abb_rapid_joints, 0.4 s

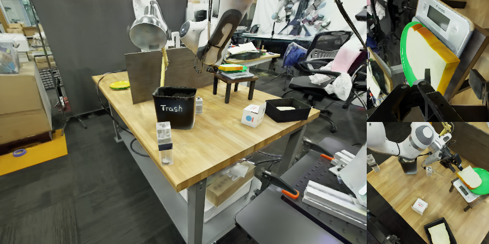R joints 22 48 -31 -87 -41 128 21, 726 -202 211, 8 -81 -58, -6 58 -81, 55. Camera 24 571 445, 71 -51 -49, -59 -81 -2
MoveAbsJ [21.6,47.6,-31.4,-87.0,-41.2,128.1,20.8], vmax, fine, tool0;
g_MoveTo 55.2;

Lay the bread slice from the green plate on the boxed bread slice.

MoveAbsJ [20.5,48.7,-31.0,-85.3,-40.7,128.1,20.2], vmax, fine, tool0;
g_MoveTo 54.8;
